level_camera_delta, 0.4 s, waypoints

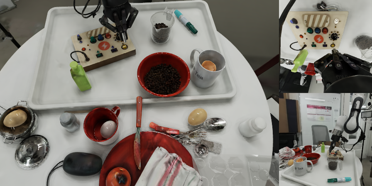R -53 468 439, 14 94 -31, 92 -1 40, 0. Camera 546, 0 89 45, 100 0 0

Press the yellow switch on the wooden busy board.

R498522502500500501501
